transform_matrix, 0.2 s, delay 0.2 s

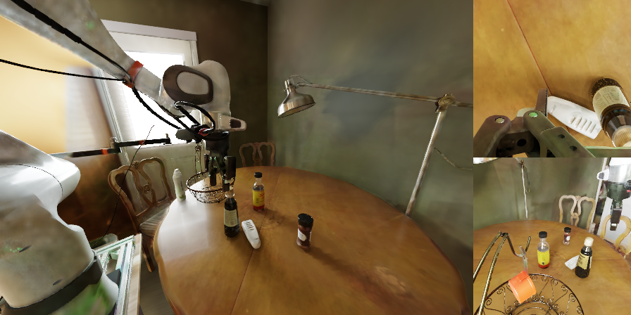R 371 -50 271, -11 -12 -99, -12 99 -10, 70. Camera 221 -398 466, 52 81 -27, 83 -55 -6
matrix: -0.986 -0.119 -0.115 0.371 -0.106 0.988 -0.116 -0.050 0.127 -0.102 -0.987 0.271; gripper: 0.070

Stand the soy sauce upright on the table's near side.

matrix: -0.999 -0.050 -0.017 0.428 -0.050 0.999 0.002 0.006 0.017 0.003 -1.000 0.264
